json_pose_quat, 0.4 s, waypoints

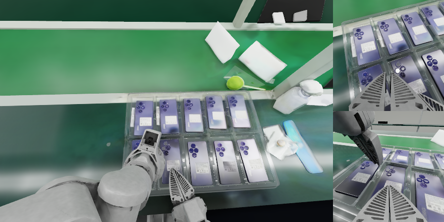R 477 -151 27, 82 25 -52, 29 -96 0, 0. L 556 -86 55, 38 -13 -91, -33 -95 0, 11. Camera 460 -100 611, 41 -6 -91, -6 -100 5
{"right": {"position": [0.477, -0.151, 0.027], "rotation": [0.071, -0.862, -0.131, -0.484], "gripper": 0.000}, "left": {"position": [0.556, -0.086, 0.055], "rotation": [0.035, 0.965, -0.162, 0.204], "gripper": 0.011}}

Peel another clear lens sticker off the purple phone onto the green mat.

{"right": {"position": [0.476, -0.153, 0.025], "rotation": [0.069, -0.864, -0.131, -0.482]}, "left": {"position": [0.562, -0.030, 0.119], "rotation": [0.034, 0.965, -0.159, 0.205], "gripper": 0.008}}
